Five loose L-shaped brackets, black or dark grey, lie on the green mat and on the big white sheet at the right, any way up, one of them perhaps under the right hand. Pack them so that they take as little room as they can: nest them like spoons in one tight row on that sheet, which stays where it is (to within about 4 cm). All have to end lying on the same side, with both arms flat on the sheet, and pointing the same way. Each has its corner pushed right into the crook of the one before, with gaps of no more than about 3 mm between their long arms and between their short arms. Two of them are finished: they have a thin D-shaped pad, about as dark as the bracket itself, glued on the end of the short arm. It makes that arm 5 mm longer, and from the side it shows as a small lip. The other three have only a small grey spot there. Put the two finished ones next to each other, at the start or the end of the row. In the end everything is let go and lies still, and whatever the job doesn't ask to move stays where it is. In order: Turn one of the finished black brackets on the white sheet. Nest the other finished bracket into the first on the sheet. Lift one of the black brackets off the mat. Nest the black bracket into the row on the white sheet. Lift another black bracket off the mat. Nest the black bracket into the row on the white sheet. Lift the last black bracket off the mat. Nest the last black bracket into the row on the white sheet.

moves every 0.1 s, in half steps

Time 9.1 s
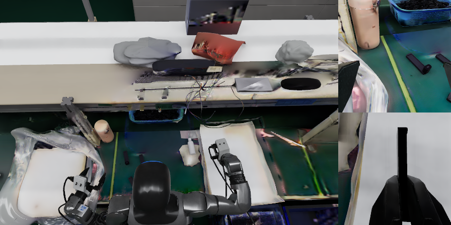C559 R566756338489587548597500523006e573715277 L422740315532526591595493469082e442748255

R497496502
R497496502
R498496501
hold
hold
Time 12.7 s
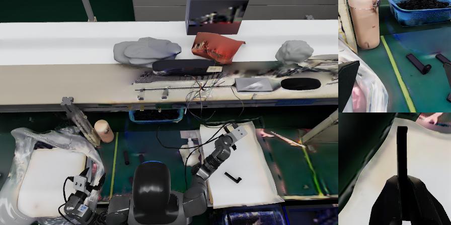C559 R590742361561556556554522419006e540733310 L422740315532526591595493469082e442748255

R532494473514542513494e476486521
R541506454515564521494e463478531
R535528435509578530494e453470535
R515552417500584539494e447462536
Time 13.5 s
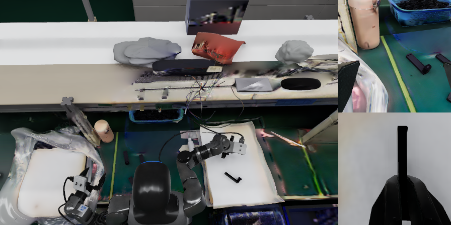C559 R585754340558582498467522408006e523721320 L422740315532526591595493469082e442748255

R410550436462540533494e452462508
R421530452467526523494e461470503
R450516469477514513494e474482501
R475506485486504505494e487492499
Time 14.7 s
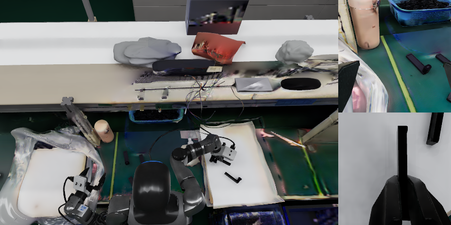C559 R572760332543587475450499413006e516715321 L422740315532526591595493469082e442748255

R501498504
hold
hold
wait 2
R500512500
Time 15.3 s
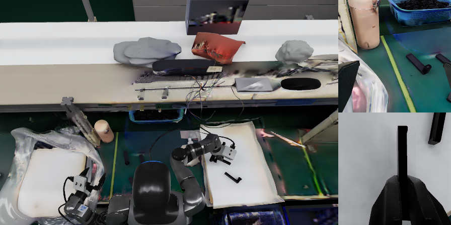C559 R573760332544587475451500413006e516716321 L422740315532526591595493469082e442748255

R500522500
R499530498
R498530497
R497526499
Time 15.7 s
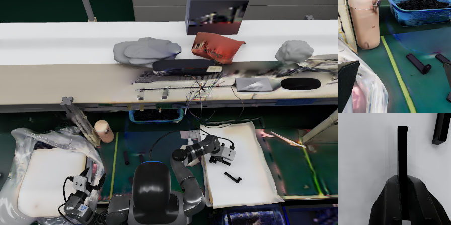C559 R573763332545586475452500412006e516717320 L422740315532526591595493469082e442748255

R497522499
R497522499
R498524497
R498524497
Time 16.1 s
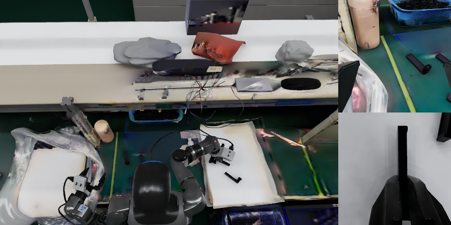C559 R573766332545586475452500412006e516718320 L422740315532526591595493469082e442748255

R498518497
R496512498
R496510498
R498508497
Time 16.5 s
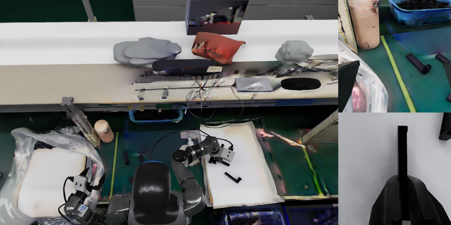C559 R573767332545586475452500412006e517719319 L422740315532526591595493469082e442748255

R498508497
R498508497
R498506497
R499504498
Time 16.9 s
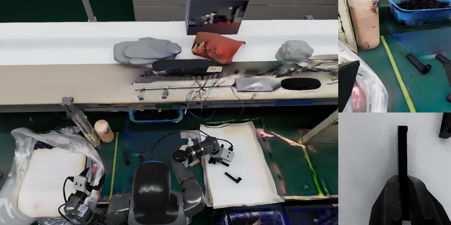C559 R573767332544586475451500413006e517719319 L422740315532526591595493469082e442748255

hold
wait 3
R500500500500500500527
R500498500500500500527
R500486500500500500519
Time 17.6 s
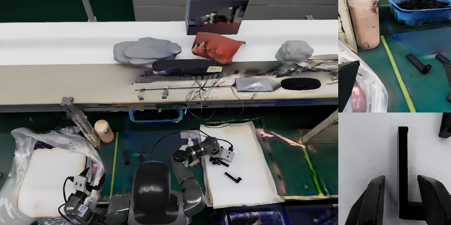C559 R572768332544587475451500413031e517719319 L422740315532526591595493469082e442748255

R500474500
R502450499
R504432499
R511426485499504498500
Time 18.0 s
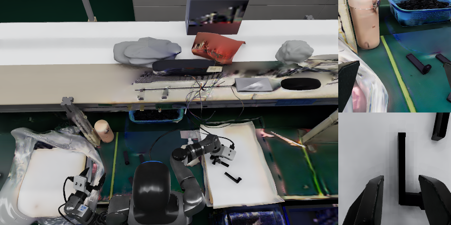C559 R572760332543587476451501413032e516715321 L422740315532526591595492469082e442748255

R517432471498506501500
R527448447499512503500
R530462438501514504500
R528472439502516503500
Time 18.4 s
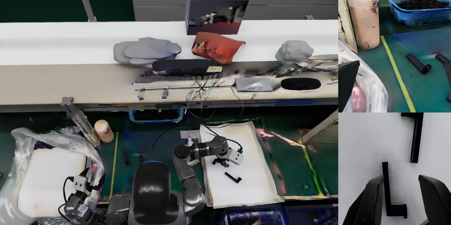C559 R577752324538589473443500418032e519711322 L422740315532526591595492469082e442748255

R522480451502512503500
R519484460502508503500
R516488467502506503500
R513490474501506502500
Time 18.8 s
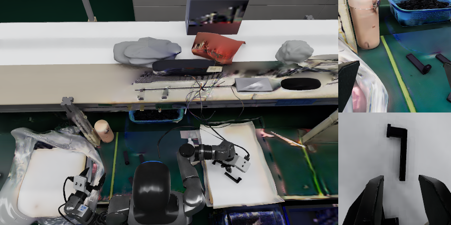C559 R580750317534590473438500421032e524709323 L422740315532526591595492469082e442748255

R511492478
R509492482498504501500
R508494483
R509494484498504501500
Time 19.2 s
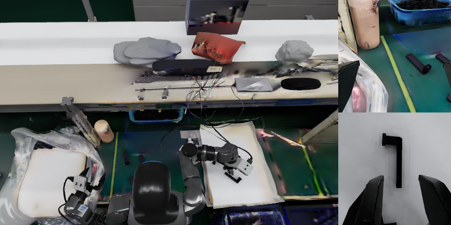C559 R582749314532591473436500423032e526709323 L422740315532526591595492469082e442748255

R509494484
R508494483500504500500
R505494489
R503496493
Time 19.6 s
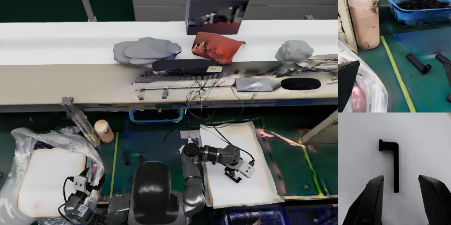C559 R583748312531591473434500425032e528708324 L422740315532526591595492469082e442748255

R502496496
R501498497
R501496497
R502496499
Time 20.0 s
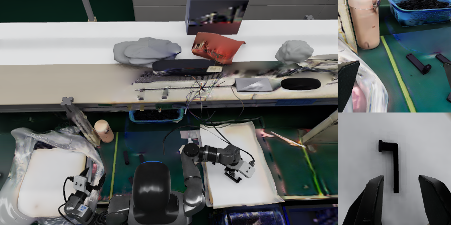C559 R583748312531591473434500425032e528708324 L422740315532526591595492469082e442748255

R502498499
hold
hold
R490528510506498508500
R479554519511498516500
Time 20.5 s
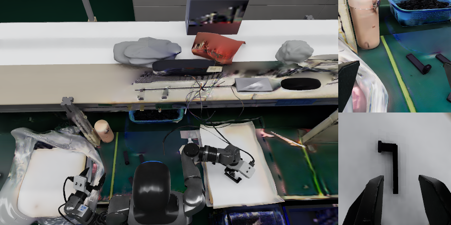C559 R582750312530592473434499425032e528709323 L422740315532526591595492469082e442748255

R476562521516500520500
R480560524517500517500
R484552519515500514500
R485546517511500512500
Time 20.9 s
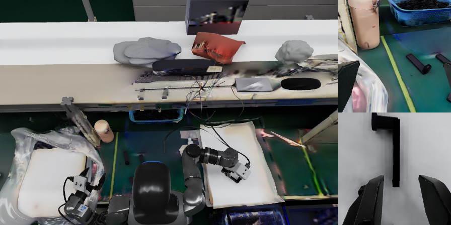C559 R579759315521596480435498424032e529711323 L422740315532526591595492469082e442748255

R489536515510502508500
R492530513509502506500
R492526510506502505500
R492522510506500505500
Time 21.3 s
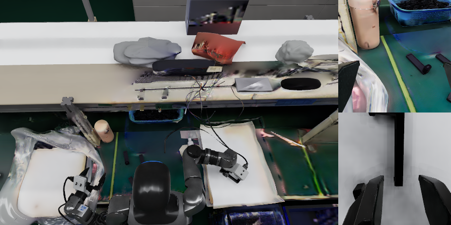C559 R578764316518597483435498424032e529712323 L422740315532526591595492469082e442748255

R495520506505502504500
R495518506505502504500
R495518506
R496518508
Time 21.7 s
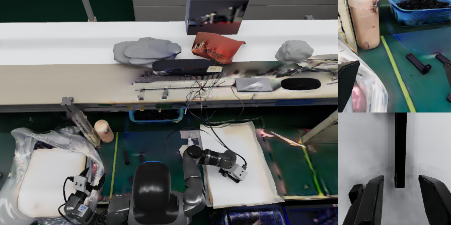C559 R577767317516597484435498424032e530713322 L422740315532526591595492469082e442748255

R497512507
R496508505
R498504504
R498504504
R497504502
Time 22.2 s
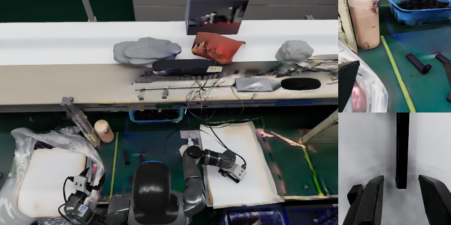C559 R577768317516597484435498424032e530714322 L422740315532526591595492469082e442748255

R498504501
hold
hold
hold
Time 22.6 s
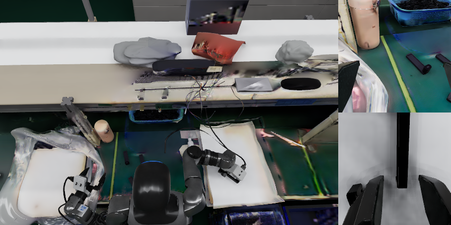C559 R577768318516598485435499424032e530714322 L422740315532526591595492469082e442748255

hold
R498498501500500500468
R498496501497498499468
R498496501497498499482
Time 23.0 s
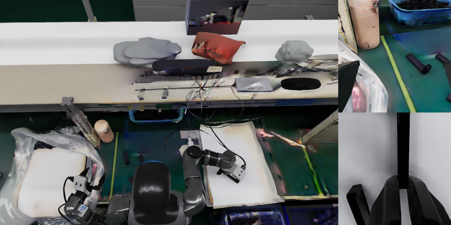C559 R577768317516598485435499424007e529714322 L422740315532526591595492469082e442748255

R499498503499498498493
R499496503499498498494
R499494503500498500494
R499476503
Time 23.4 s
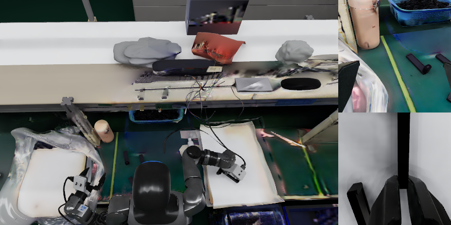C559 R576768318516598485435499424007e529713322 L422740315532526591595492469082e442748255

R498460501
R501438497
R501424494
R502444496
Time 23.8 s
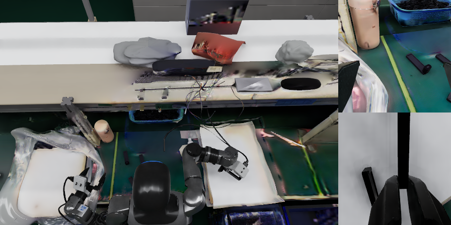C559 R576757319516598486435500424007e529708324 L422740315532526591595492469082e442748255

R503474493
R501494494
R501498497
hold
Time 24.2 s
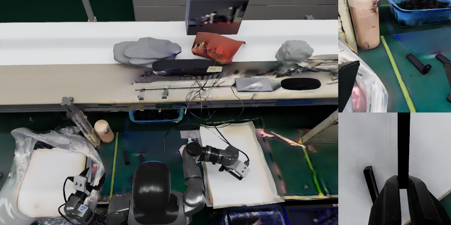C559 R576756318516598486435499424007e529706324 L422740315532526591595492469082e442748255

hold
hold
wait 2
R506498501501500497493e500502500
R523496501500498490493e504506499
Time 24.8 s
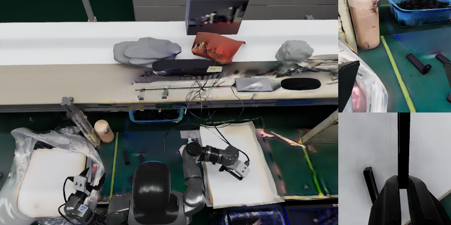C559 R577755318517597485435499424007e529707324 L422740315532526591595492469082e442748255

R546492500502496479493e511514498
R573486501502494467493e518522495
R593476501502490457493e524530493
R610464504501484448493e531534488
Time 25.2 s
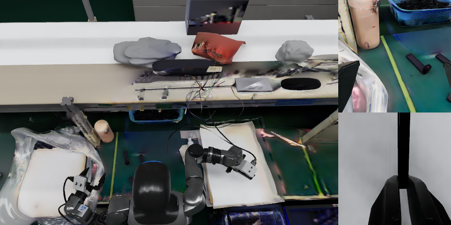C559 R590753317537592486440512421007e533711323 L422740315532526591595492469082e442748255

R618450509499476442493e534538486
R622438515496468437493e538540481
R620426522492462435493e540542477
R609420532486454434493e543544471
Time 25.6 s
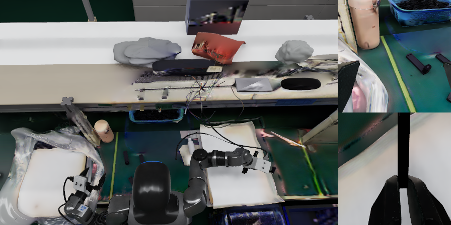C559 R611743319570571493464527411007e540718319 L422740315532526591595492469082e442748255

R594420545481446438493e542542466
R576426557475440442493e542540462
R557438565468436449493e544536458
R538458569463434457493e541534454
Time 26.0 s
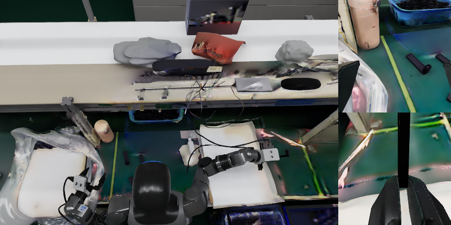C559 R625732328588545513507516401007e548726312 L422740315532526591595492469082e442748255

R520482571460432467493e539530454
R505508567457434476493e535526452
R495530552453438484493e535522452
R489546537452444490493e530518452
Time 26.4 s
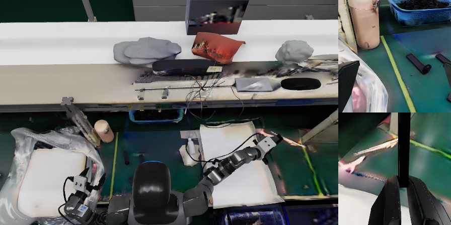C559 R625735339583541538547485413007e554730303 L422740315532526591595492469082e442748255

R484556523454450497493e528512456
R486560507458460502493e524508461
R488556494462468504493e522504465
R491550487467476505493e517504471
